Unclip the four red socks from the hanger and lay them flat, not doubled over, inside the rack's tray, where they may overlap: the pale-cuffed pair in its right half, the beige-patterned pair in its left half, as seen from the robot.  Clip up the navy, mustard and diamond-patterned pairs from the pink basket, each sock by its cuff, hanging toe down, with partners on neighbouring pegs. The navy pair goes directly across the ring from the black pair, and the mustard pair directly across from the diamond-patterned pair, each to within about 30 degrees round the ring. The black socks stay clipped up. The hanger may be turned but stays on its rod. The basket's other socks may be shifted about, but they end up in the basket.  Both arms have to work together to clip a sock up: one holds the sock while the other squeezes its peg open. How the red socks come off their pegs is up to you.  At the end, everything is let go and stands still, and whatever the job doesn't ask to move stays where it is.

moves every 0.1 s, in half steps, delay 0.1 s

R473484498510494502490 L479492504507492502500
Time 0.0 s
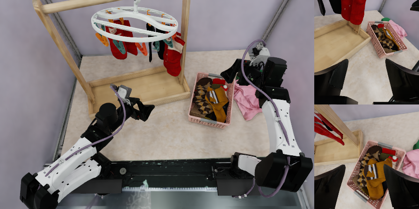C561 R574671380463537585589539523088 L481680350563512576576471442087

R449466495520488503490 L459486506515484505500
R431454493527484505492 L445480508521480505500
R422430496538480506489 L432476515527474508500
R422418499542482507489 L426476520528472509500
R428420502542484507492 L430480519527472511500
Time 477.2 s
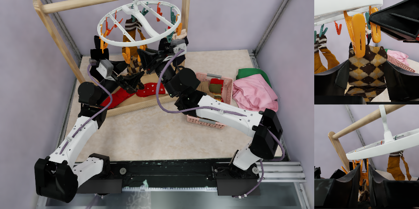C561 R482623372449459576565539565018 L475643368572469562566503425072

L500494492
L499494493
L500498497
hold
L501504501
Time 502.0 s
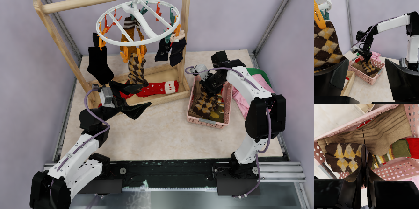C561 R558710376469593520558503581008 L483650341584459535539501408084

hold
hold
hold
hold
hold
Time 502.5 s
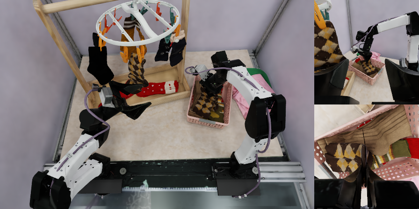C561 R558710376469593520558503581008 L483650341584459535539501408084

hold
hold
hold
hold
R497470497503502503492 L508502503492498494500
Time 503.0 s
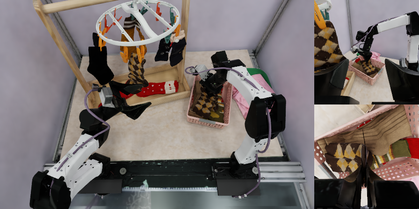C561 R558710376469593520558503581008 L483650341584459535539501408084

R499440493505502509493 L515502505481496488500
R499424490507504510492 L518504505475494485500
R499406479509504516493 L522508506468494483500
R498396466513506520493 L518510511465492480500
R498394460515506525492 L518510513462490480500
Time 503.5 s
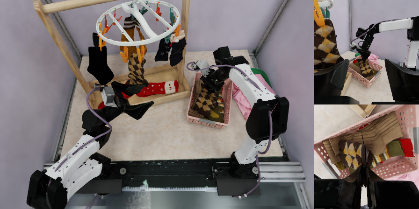C561 R557701377465590525559501581008 L486649341581457541540489409084

R496390457519508529492 L519514515460490477500
R492392456521508535492 L519512515458490476500
R490410460519508532492 L515510516464490479500
R483428453523508533492 L518512516460490477500
R478448447527510535492 L522514518456488476500
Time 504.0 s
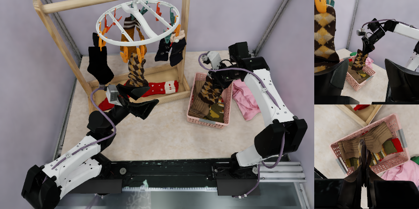C561 R558683372454579539563498578008 L490650342574457551541469414084

R472460444530512538492 L528514515450490473500
R470450451538516541492 L529512517449488471500
R469440461544516544493 L525506521450486470500
R469440466545516543493 L523498519450486467500
R467442468545516543493 L523488519452486466500
